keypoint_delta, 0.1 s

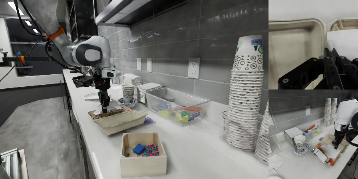R -158 262 650, -2 100 0, -46 -1 89, 8. Camera 341, -1 24 97, 100 3 0

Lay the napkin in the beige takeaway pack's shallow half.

R505513497501500507507500492
